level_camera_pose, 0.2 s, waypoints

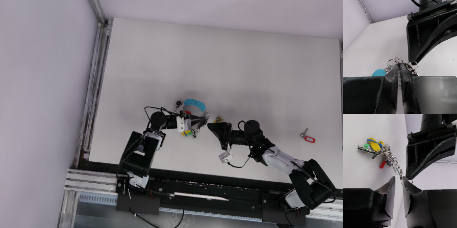R 160 1250 241, -95 28 11, -25 -95 21, 10. L 120 1234 275, 100 -4 7, 8 27 -96, 2. Camera 1369, 0 97 23, 100 0 0
R540813310405528511475405521010 L530809319600496507508527404002

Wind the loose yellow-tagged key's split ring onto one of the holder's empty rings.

R539812311405527512475405520009 L530809319600496507508527404000
